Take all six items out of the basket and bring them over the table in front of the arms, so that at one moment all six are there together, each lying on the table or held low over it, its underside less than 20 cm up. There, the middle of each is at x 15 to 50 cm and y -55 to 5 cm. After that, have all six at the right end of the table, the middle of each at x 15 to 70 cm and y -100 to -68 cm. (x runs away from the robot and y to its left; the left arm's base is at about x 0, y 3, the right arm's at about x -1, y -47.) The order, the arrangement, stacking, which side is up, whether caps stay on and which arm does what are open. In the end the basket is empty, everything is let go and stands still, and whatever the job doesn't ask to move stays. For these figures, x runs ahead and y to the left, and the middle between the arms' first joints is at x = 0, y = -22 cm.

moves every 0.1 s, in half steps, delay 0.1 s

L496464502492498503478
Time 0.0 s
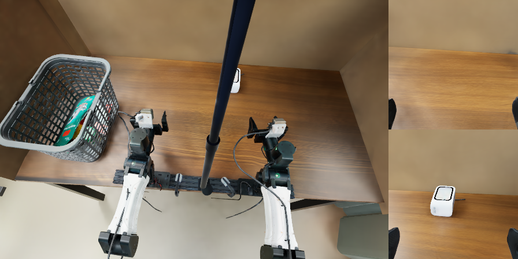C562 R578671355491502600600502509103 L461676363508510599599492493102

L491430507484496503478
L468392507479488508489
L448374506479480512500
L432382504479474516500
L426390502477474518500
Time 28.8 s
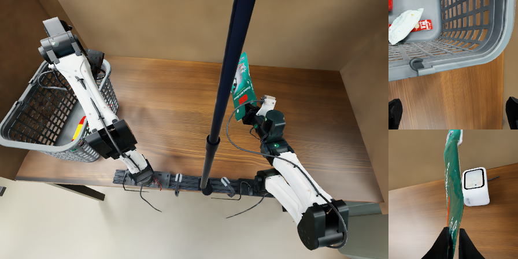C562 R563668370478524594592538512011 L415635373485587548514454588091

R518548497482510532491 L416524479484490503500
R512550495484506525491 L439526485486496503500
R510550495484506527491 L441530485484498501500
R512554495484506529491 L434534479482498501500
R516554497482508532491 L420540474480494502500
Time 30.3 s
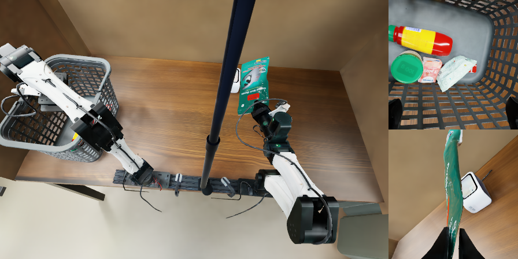C562 R574669373487519597565576494011 L383650357480594526496472596091

R510554495484504531491 L507598467467530487500
R516554495485506535491 L515612463464532483500
R516556495485508537491 L517612459464534483500
R514556495485508539491 L517606457466534483500
R514556495485506539491 L518606454468536482500
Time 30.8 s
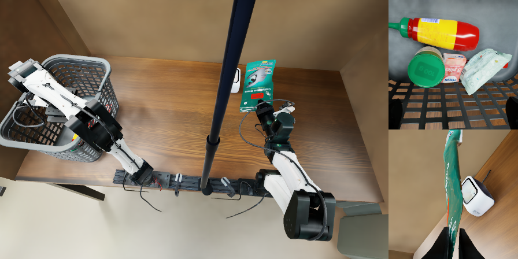C562 R578669374490516598547588491011 L385667351492599513506487599091

R509554493484504529491 L513580467475530486500
R507554493484502529491 L512580473479526488500
R507552493486502529491 L508584479481522489500
R509552493486504529491 L514592475481520486500
R507554491486502527491 L514582475481520486500
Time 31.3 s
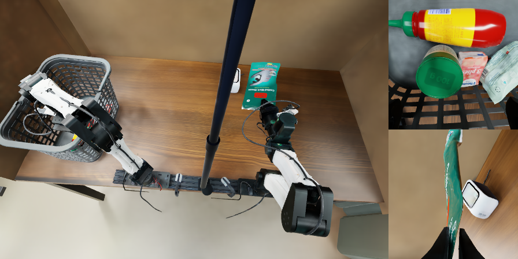C562 R581670376493515599532594488011 L386679348496600507514493599091

R503552492486502523491 L514572477483518487500
R507552493486502529491 L512556481485516489500
R511552493489504533491 L513544483485514489500
R515554493487506535491 L511538485487514491500
R505556492486502529491 L509536485487514491500
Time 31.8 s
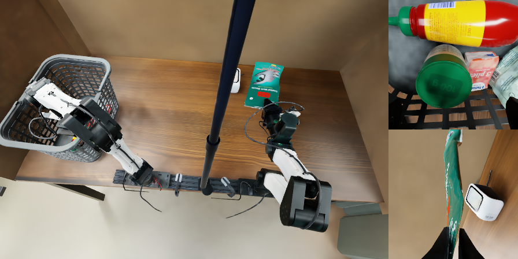C562 R584670376495513599518598488010 L387684347498600506516495599091

R503552492486502527491 L511536485487514491500
R505552492488502527491 L511536485487512491500
R509552491488502529491 L509530487489510491500
R511554491486502531491 L505518492492508495500
R503554490486500525491 L504508496496504498500
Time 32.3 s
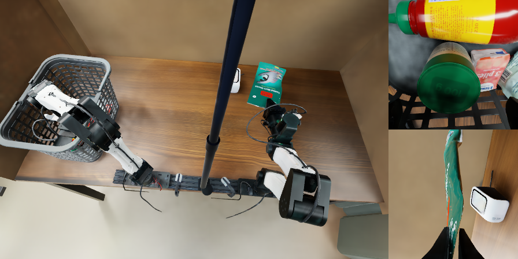C562 R588671377498511599503599489010 L387687346501600501520498598091

R497550488487498517491 L504502498
R493548489487496511491
R493548489487496509491
R493546489487498507491
R493546489487498507491
